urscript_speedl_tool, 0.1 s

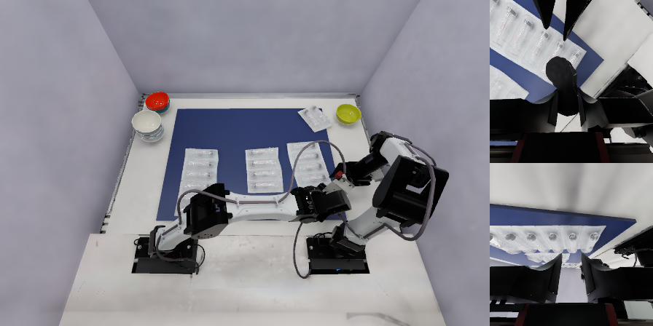R 347 774 345, -30 95 -5, 15 0 -99, 43. L 259 759 246, 50 73 47, 67 1 -74, 35. Camera 851, 0 88 48, 100 0 0

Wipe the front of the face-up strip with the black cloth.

speedl(in_tool([0.000, 0.000, 0.000, 0.00, 0.00, 0.00]), a=5) # right
rq_move(132) # right
speedl(in_tool([0.003, 0.002, 0.003, 0.00, 0.00, 0.00]), a=5) # left
rq_move(186) # left
